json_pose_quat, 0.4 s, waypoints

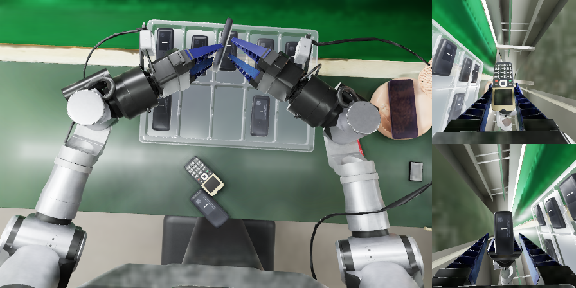R 454 -22 193, 59 80 -4, -13 5 -99, 69. L 446 13 195, 56 -82 -12, 13 -5 99, 47. Camera 218 5 854, 5 0 -100, 5 -100 0
{"right": {"position": [0.454, -0.022, 0.193], "rotation": [0.673, -0.666, 0.273, -0.170], "gripper": 0.069}, "left": {"position": [0.446, 0.013, 0.195], "rotation": [0.643, 0.705, 0.247, 0.170], "gripper": 0.047}}

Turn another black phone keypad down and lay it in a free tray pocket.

{"right": {"position": [0.463, -0.009, 0.194], "rotation": [0.674, -0.662, 0.278, -0.173], "gripper": 0.070}, "left": {"gripper": 0.030}}
